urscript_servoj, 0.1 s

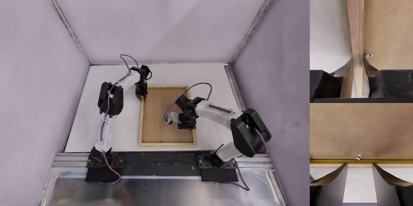R joints 36 90 53 -51 -4 -54, 202 -176 46, 0 8 -100, 100 1 0, 44. L joints -23 137 113 -62 -1 -24, 405 120 24, 7 -2 -100, 1 -100 2, 16. Camera -120 10 856, 51 3 -86, 1 -100 -3
servoj([0.6287, 1.5629, 0.9165, -0.8815, -0.0732, -0.9412]) # right
rq_move(125) # right
servoj([-0.3993, 2.3888, 1.9748, -1.0888, -0.0141, -0.4139]) # left
rq_move(208) # left

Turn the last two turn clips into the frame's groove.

servoj([0.6290, 1.5717, 0.9062, -0.8612, -0.0718, -0.9330]) # right
rq_move(179) # right
rq_move(211) # left
